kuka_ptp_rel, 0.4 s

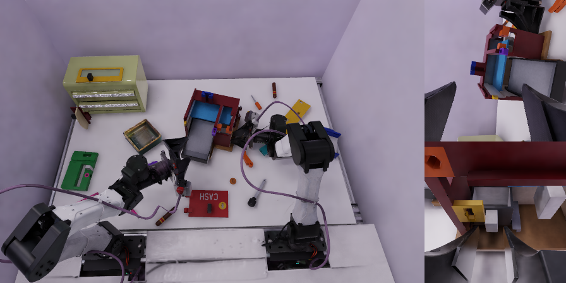R joints 4 124 49 55 -68 -19, 407 -120 40, 28 95 -13, 96 -28 0, 33. L joints -38 67 19 41 24 75, 266 53 189, 47 -88 -10, -31 -5 -95, 86. Camera -156 -6 958, 51 -3 -86, -4 -100 1

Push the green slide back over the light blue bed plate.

R: PTP_REL {A1 -3.49, A2 -2.70, A3 -1.59, A4 -7.28, A5 -3.49, A6 -5.18}
R: GRIP(35.9)
L: PTP_REL {A1 -0.24, A2 -4.04, A3 -2.76, A4 0.56, A5 -10.41, A6 -10.28}
L: GRIP(35.5)
